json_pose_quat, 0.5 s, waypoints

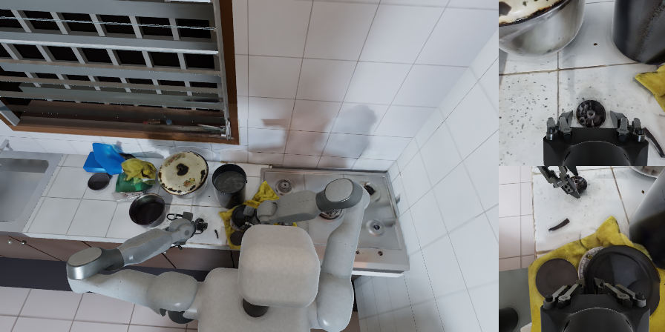R 403 82 20, 12 40 -91, 99 -13 7, 15. L 414 301 7, 50 -5 -86, -9 -100 0, 66. Camera -112 8 1351, 55 4 -83, 6 -100 0
{"right": {"position": [0.403, 0.082, 0.020], "rotation": [0.113, -0.731, -0.648, -0.182], "gripper": 0.015}, "left": {"position": [0.414, 0.301, 0.007], "rotation": [0.012, 0.964, -0.044, 0.261], "gripper": 0.066}}

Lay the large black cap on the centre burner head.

{"right": {"position": [0.398, 0.063, 0.067], "rotation": [0.112, -0.731, -0.649, -0.179], "gripper": 0.000}, "left": {"position": [0.394, 0.302, 0.067], "rotation": [0.012, 0.965, -0.044, 0.259], "gripper": 0.067}}
